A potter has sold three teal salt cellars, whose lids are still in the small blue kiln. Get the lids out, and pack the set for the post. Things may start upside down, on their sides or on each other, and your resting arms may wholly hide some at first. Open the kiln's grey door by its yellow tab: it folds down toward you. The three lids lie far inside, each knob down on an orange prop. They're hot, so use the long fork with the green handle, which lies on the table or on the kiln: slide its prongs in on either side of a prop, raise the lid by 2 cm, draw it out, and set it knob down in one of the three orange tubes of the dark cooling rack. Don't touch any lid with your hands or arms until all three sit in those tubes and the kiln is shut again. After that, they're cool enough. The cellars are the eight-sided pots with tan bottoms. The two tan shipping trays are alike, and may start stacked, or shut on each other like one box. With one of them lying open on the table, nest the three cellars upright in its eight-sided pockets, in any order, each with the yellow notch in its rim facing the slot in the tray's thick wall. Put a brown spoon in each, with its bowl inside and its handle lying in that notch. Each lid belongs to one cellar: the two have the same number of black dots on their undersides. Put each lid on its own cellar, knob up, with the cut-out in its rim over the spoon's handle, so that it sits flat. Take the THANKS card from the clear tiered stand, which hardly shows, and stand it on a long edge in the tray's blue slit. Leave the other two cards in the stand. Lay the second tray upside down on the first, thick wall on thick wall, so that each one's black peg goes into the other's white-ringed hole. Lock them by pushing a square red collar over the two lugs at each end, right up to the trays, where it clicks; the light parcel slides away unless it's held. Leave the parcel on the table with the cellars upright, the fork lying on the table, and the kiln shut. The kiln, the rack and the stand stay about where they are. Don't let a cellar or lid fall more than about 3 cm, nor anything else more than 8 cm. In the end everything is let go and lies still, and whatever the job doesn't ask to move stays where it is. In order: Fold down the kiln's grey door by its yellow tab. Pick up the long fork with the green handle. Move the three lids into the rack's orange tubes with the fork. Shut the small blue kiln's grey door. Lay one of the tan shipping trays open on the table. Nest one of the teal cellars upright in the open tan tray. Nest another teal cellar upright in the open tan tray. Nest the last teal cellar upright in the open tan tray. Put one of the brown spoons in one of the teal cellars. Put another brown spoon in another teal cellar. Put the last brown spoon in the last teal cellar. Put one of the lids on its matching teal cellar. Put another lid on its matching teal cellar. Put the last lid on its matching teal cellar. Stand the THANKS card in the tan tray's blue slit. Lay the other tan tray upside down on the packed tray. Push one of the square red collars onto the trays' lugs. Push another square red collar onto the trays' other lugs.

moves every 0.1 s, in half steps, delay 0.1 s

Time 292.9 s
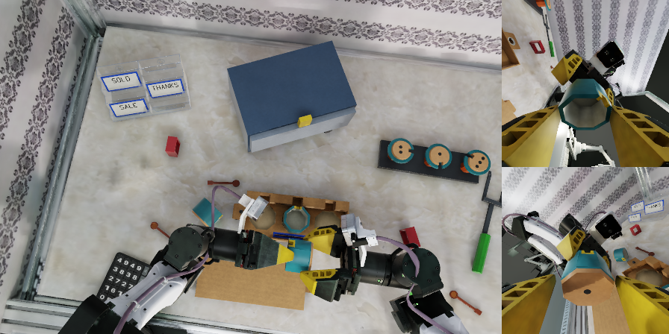C576 R523681254402507517517565574077 L520683254598496482495400496058

L499492498
L499492498505500496490
R524500489497496500500 L499492498505500496490
R549500479497492500500 L499492498505500496490
R560500483497496500500 L499492498505500496490
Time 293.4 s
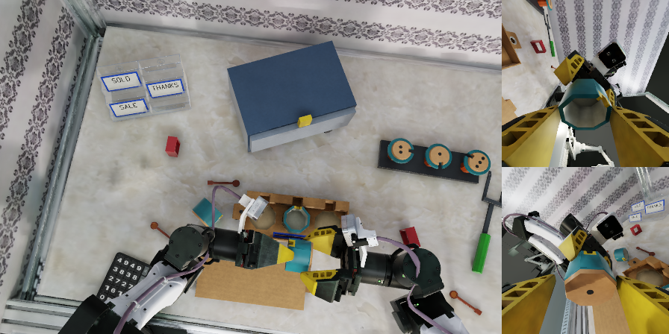C576 R525679253402506517516565574077 L520683254598496482495400496058

R561508487497500500500 L499492498
R534518486 L495524509496494511490
R517522486493496498500 L489554519489488524490
R506522488495496497500 L488558520487488526490
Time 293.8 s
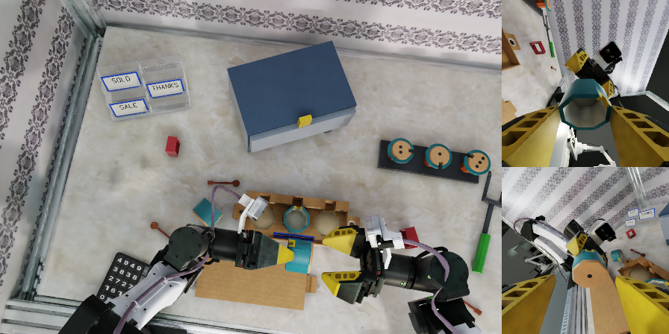C576 R532678253402505518517564575077 L520684255598498483497400495058

R505520491495496497500 L483550521484484535490
R507518492 L479544522481480543490
R507516492 L477536523481476550490
R506514495 L479540522481474556490
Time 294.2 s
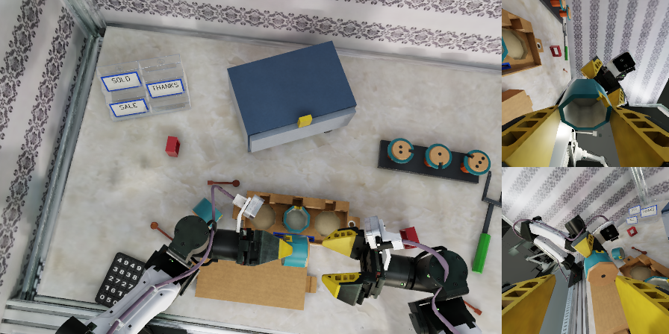C576 R532679252402506517517564575077 L518686258599511491511401498058

R505512496 L475558520474472561490
R502506499 L470570516470472565490
L469568512470472565490
L468560508473474562490
